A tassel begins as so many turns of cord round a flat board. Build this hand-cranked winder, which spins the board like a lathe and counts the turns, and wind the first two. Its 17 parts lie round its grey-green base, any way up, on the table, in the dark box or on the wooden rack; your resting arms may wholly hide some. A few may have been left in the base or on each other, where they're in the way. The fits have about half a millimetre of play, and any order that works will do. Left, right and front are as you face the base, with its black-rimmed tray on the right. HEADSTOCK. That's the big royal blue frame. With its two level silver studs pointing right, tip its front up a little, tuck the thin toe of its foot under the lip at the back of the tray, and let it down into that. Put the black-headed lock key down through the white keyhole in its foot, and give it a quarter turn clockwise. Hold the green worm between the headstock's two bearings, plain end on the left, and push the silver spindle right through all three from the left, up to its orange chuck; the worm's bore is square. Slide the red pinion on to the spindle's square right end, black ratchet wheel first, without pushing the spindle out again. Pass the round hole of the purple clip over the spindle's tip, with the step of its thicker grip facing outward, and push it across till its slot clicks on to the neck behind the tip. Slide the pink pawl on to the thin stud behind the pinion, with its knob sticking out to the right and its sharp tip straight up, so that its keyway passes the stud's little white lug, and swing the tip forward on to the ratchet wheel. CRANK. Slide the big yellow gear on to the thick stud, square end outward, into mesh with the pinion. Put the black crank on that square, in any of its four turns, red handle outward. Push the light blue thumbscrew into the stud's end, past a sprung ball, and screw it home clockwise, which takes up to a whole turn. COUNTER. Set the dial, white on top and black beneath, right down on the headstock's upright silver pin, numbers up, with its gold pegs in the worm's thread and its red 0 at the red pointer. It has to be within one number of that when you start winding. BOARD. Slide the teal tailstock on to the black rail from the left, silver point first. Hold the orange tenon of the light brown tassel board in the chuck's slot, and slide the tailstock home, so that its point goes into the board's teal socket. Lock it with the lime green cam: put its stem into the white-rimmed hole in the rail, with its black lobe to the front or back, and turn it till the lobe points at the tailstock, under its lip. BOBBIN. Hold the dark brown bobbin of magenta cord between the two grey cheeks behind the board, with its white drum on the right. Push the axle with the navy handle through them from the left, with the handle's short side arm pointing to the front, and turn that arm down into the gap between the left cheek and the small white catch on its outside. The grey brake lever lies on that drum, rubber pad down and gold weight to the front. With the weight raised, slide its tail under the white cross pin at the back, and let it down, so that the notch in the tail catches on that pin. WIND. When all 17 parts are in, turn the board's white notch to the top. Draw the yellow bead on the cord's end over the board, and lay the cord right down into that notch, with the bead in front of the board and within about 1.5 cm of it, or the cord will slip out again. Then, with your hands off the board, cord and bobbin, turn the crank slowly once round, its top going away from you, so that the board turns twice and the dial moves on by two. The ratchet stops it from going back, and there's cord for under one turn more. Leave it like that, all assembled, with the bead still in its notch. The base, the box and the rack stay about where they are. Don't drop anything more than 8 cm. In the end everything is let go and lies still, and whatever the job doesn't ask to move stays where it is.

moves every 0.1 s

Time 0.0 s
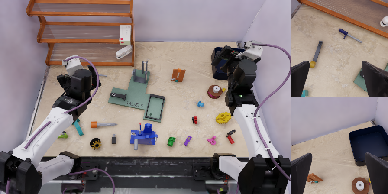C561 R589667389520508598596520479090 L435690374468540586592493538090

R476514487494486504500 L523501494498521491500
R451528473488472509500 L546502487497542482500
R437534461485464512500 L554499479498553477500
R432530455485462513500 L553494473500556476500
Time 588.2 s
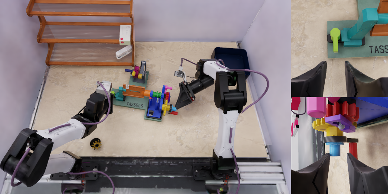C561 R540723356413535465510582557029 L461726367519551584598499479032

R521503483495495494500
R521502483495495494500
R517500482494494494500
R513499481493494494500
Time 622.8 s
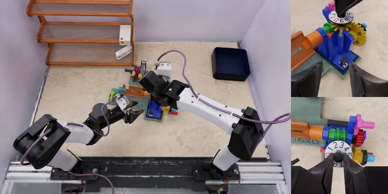C561 R519702363503571571600500495016 L499711352585509552552500415046

R500497500
R500497500
R499497500
R499497500
R499497500
R499497500
R499497500
R499497500
R500497501
R499500501
R497502502501500502490
R497505502
R497508502
R498512501
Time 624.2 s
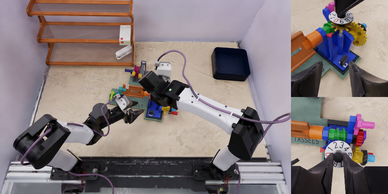C561 R519703363503571571600500495016 L499711352585509552552500415046

R497514500
R497514501
R497514501
R498512501
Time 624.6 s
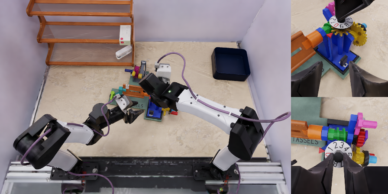C561 R519705363503571571600501495016 L499711352585509552552500415046

R498512500500500500490
R499513500
R500513500
R500513500
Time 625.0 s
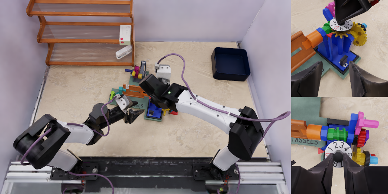C561 R519707363503571571600501495016 L499711352585509552552500415046

R500510500
R500509500
R500508500
R500508500
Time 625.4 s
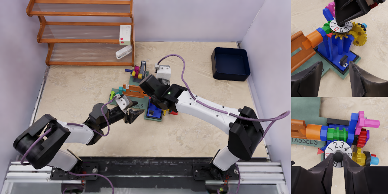C561 R519708363503570571600501495016 L499711352585509552552500415046

R500507500
R500505500
R500504500
R500503500
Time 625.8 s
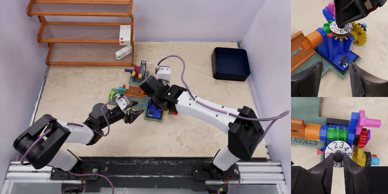C561 R519709363503570571600501495016 L499711352585509552552500415046

R500502500
R500502500
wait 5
R500501500499500500524
R500501500499500500524
R500501500499500500523
R496496502
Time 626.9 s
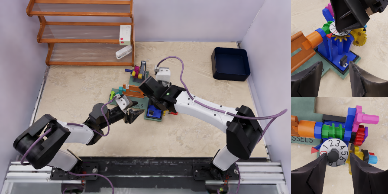C561 R520711362505572569600497495039 L499711352585509552552500415046

R495493503502500503500
R495493503502500503500
R495493503502500503500
R497489498502500503500
R498485493501501502500
R496475484502500503500
R495465476502500503500
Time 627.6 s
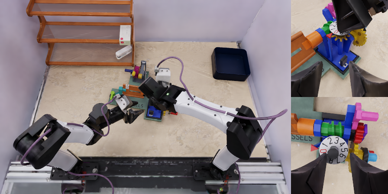C561 R520710360505573568600497495039 L499711352585509552552500415046

R495465480503499504500
R497469490504501504500
R502478499504503503500
R503485501504503501500
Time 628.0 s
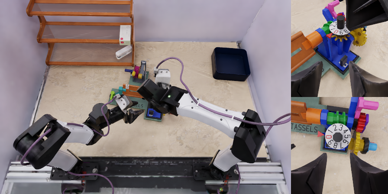C561 R518706355503574568600499497039 L499711352585509552552500415046

R501486502504502501500
R500486503505502502500
R499486503505501502500
R500488502504501502500
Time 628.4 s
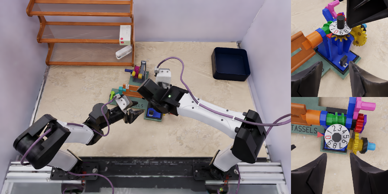C561 R518704355503572569600500496039 L499711352585509552552500415046

R500491502503501501500
R500495502
hold
R500503499
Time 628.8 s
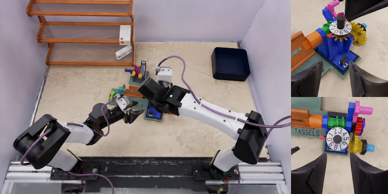C561 R518701356503570571600501495039 L499711352585509552552500415046

R500503499
R500503499
R500503499
R500503499
R500503499
R500503500
R500503500
R500503500
R499501494494476507500 L496511520482489509488
R499499488490453514500 L493521539465478518488
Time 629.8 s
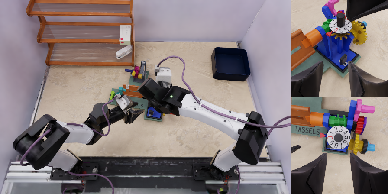C561 R519703355498573568600502502039 L499712353584514553554498416039

R508494487491441519500 L486503549457470522491
R512482493497439524500 L476487546455466524500
R507484497510439525500 L458488529454464528500
R505494497518440524500 L446485520454461531500
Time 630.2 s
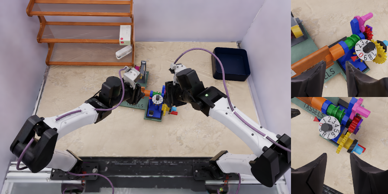C561 R530701354458572555589521541039 L499703369566541563573485433035

R505504497531443522500 L447492522456459533500
R503501499542445523500 L449506526457459536500
R505507494545448524500 L463519542461461534500
R507510489545451524500 L475526551466466530500
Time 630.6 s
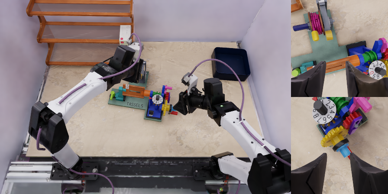C561 R539711353428551546563522574039 L495694385533571563593489464035

R510518490545453520500 L478525531476475522500
R512527492545454517500 L477518508484484514500
R515544495533461516500 L475512487490490510500
R518557496522467517500 L482501490495494506500
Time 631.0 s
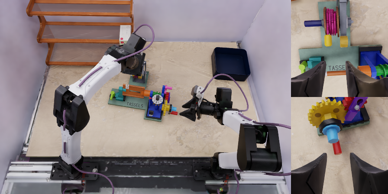C561 R546727353410533530534509593039 L492701390514583553598498478035

R510537494516476515500 L488497497498495503500
R504513497514483514500 L491495499499496502500
R500498495512489514500 L493494501500496501500
R495488491508494513500 L495494503501497501500
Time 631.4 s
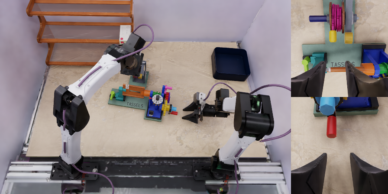C561 R550737353406528517518502598039 L490700390510585552598500481035

R493483491506497512500 L498498502
R494483495504499512500
R495484496503500511500
R495484496502500511500 L501501501
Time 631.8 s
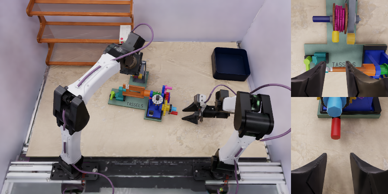C561 R549736353405525516516498599039 L489699390509584553599500483035

R496486496501500510500 L502501501
R496488496500500509500 L502501501
R496491497500500507500 L502502501
R497494498500500505500 L501502500
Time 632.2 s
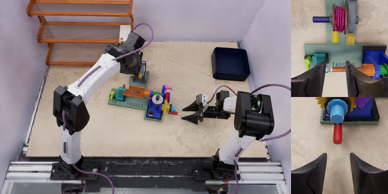C561 R548733352403519516516498599039 L489699390509584553599500483035

R498497499 L501503500
L501503500
L501503500
L501503500
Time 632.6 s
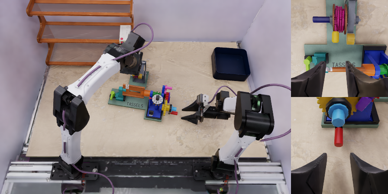C561 R548732352403516516516499599039 L489699390509584553599500483035

L501503500
L501502500
L501502500
L501502500
L501502500
L501502500
L501502500
L501502500
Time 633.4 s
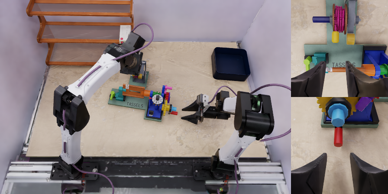C561 R548732352403516517516498599039 L489699390509584553599500483035

hold
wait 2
R493499507501501499500
R487498512502502499500
R484496516504503499500
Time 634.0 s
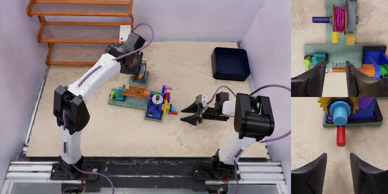C561 R546734350403516517518502598039 L490699390509584553599500483035

R483493519505502498500
R485492520505502498500
R487493516505502499500
R489495510504501499500
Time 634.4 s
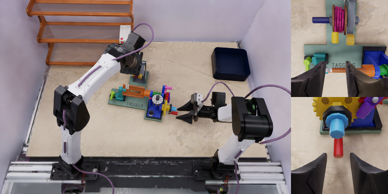C561 R541733353403516518518501598039 L490699390509584553599500483035

R491498507503501499500
R491500505
R491503503501500499500
R491505501
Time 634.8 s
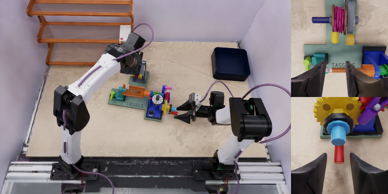C561 R539732353403516517518500598039 L490699390509584553599500483035

R494504502
R496504503
R498503504
R498503504
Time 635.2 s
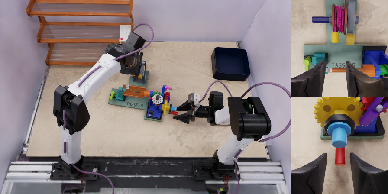C561 R538732353403516517518501598039 L490700390509584553599500483035

R498503503
R498504503
R499503502
R499503502
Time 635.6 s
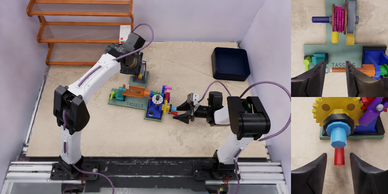C561 R538733353403517518518500598039 L490700390509584553599500483035

hold
hold
hold
hold
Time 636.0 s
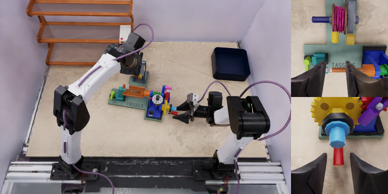C561 R538734353403517518518500598039 L490700390509584553599500483035

hold
R500499500500499500461
R500499500500499500461
R500499500500499500473
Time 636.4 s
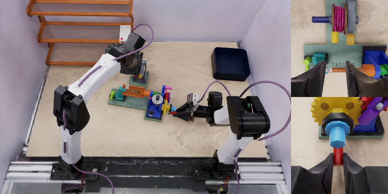C561 R538734353403517518518499598015 L490700390509584553599500483035

R500499500499499500485
R500499500499500500485
R500499500499500500486
hold
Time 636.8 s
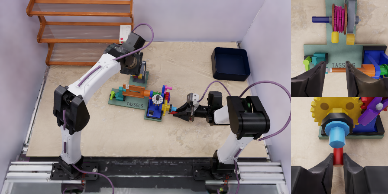C561 R538734353403517518518500598015 L490700390509584553598500483035

hold
hold
hold
R499498498
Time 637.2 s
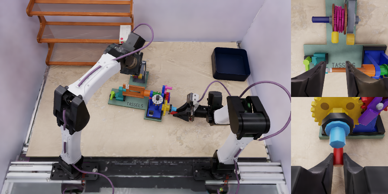C561 R538734353403517517518501598015 L490700390509584553598500483035

R498498497
R498498495
R498498492
R497497490
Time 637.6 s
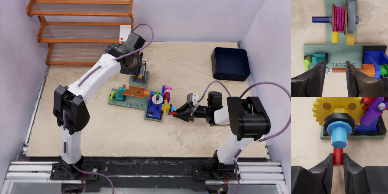C561 R538733352403518517518501598015 L490700390509584553598500483035

R497497489
R498497493
R498498495
R499498498
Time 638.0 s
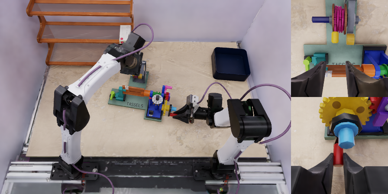C561 R537733350403518517518502598015 L490700390509584553598500483035

R499498498
R499498498
R499498498
R499499498
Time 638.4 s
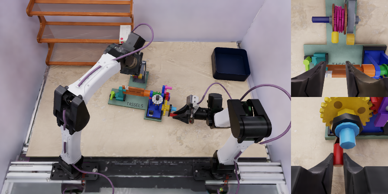C561 R537733350403518518518501598015 L490700390509584553598500483035

hold
hold
hold
hold
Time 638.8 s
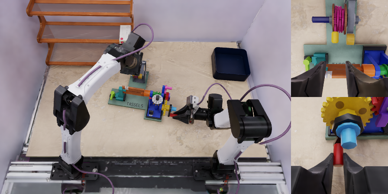C561 R537733350403518518518501598015 L490700390509584553598500483035

hold
L502507509504501499500
L504513518507501499500
L504512518508501498500
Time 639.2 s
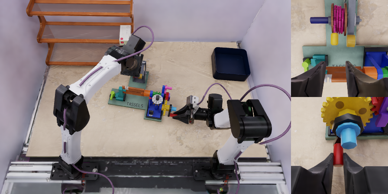C561 R537733350403518518518501598015 L490704391509584553598501481035

L504509520507500498500
L502508520507500499500
L500508518505499499500
L498513516503499500500
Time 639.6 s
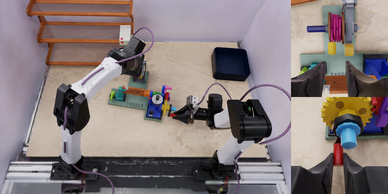C561 R537733350403518518518500598015 L491706394512581557598500480035

L497514514
L498513513
L498511511
L499507509
